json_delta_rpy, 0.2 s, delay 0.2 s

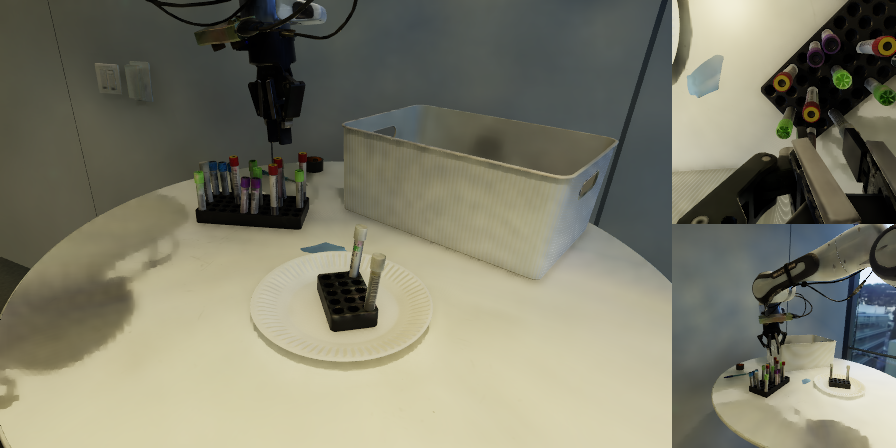R 602 20 143, -8 -11 -99, 47 87 -14, 30. Camera -57 -355 346, 83 34 -44, 39 -92 3

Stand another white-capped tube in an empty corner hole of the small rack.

{"arm": {"position": {"x": 3.1, "y": 3.3, "z": -4.3}, "rotation": {"roll": 0.1, "pitch": -0.2, "yaw": 0.0}, "grip": 0.34}}
